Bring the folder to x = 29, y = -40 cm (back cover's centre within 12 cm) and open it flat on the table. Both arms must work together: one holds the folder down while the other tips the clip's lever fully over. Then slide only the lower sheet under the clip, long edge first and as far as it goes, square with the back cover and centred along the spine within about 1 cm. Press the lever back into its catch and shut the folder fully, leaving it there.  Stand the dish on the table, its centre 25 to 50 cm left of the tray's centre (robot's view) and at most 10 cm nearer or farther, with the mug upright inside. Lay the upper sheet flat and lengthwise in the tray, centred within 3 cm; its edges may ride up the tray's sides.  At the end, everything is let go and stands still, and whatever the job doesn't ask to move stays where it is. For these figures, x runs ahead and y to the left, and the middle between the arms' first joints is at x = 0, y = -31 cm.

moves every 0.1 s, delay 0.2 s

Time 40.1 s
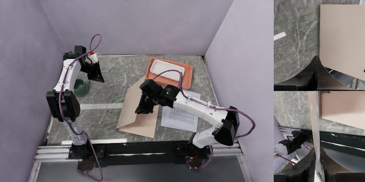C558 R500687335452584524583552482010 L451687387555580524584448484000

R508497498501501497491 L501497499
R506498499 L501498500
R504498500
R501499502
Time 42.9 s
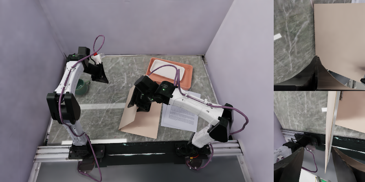C558 R495681338454583530584552486056 L458686384558578524581444483000

R454491504495503508500 L499506497
R453496503495502509500 L499505497
R448496505496501512500 L500503498
R443498507497501513500
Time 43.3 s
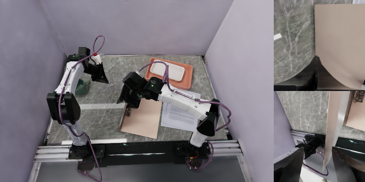C558 R481676341450581532582556486056 L458686385558578525582445484000

R441500507497501513500
R447500506497501512500
R454500504497500511500
R470498501496501509500
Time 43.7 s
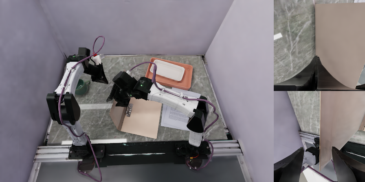C558 R466677345444576533577562487056 L457687384557578525582445485000

R481496499496501507500
R488496497496500506500
R489496496496500505500
R490497495495500505500 L489507496501499499500
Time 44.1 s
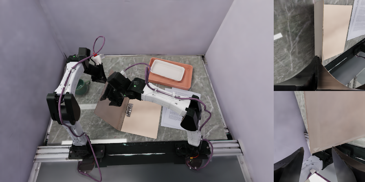C558 R459677346441573534574566487056 L457687384557579525582446485000

R491498495495500504500 L479513493503498499500
R492499495495499504500 L463523488506496498500
R493500495496498503500 L452525490510495497500
R510496491497498501500 L448529490513495497500
